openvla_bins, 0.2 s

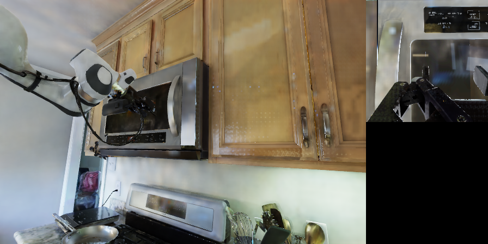R -146 -34 790, 55 52 66, -80 7 60, 64. Camera 518, 3 -98 17

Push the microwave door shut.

125 125 125 128 127 128 255
